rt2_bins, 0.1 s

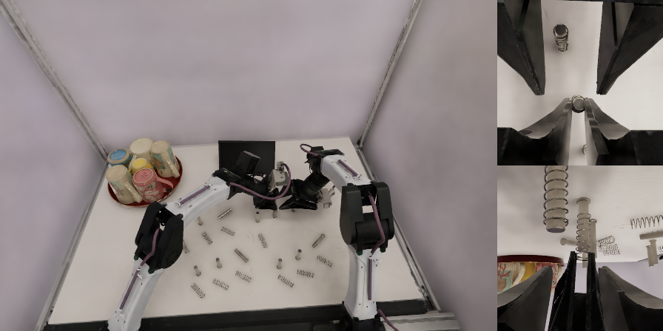R 400 -170 84, -1 49 -87, -100 0 1, 46. L 394 -142 77, -5 -80 -60, -100 -1 8, 15. Camera -105 -46 859, 66 -1 -75, -5 -100 -3

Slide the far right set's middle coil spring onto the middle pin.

0 128 126 129 128 128 128 120 128 128 127 127 128 128 216
